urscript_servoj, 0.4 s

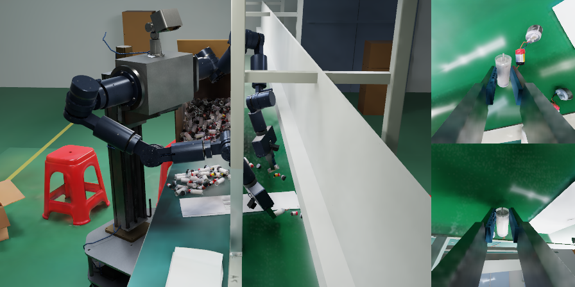R joints 152 -111 59 36 27 -67 -18, 600 -88 36, 33 41 -85, -78 62 0, 19. L joints -43 110 -125 98 -125 -40 88, 427 257 64, 29 18 -94, 18 -97 -14, 19. Camera 1254 -1414 842, -53 78 -34, 83 56 0
servoj([2.6448, -1.9301, 1.0354, 0.6238, 0.4758, -1.1681, -0.3198]) # right
rq_move(202) # right
servoj([-0.7470, 1.9185, -2.1822, 1.7033, -2.1765, -0.6979, 1.5442]) # left
rq_move(202) # left

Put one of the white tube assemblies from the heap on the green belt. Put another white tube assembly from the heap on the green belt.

servoj([2.6434, -1.9317, 1.0376, 0.5974, 0.4836, -1.1447, -0.3331]) # right
rq_move(237) # right
servoj([-0.7273, 1.9312, -2.1700, 1.6935, -2.1677, -0.6884, 1.5306]) # left
rq_move(240) # left
